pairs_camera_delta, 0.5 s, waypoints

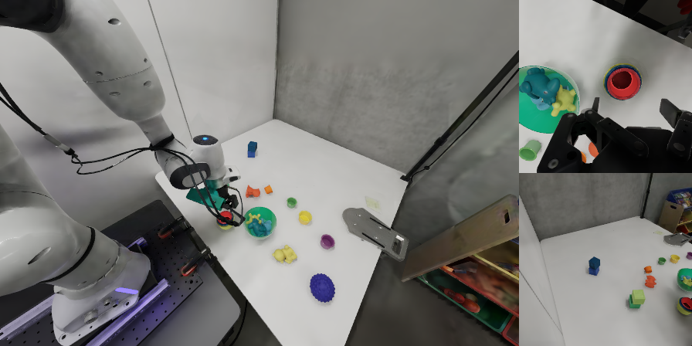R -160 150 700, -1 72 69, -93 -27 27, 87. Camera 734, 2 -72 -69

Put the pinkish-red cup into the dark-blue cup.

position x=-3 y=-3 z=-5 rotation rx=-0.3 ry=+0.1 rz=+0.4 grip=+1
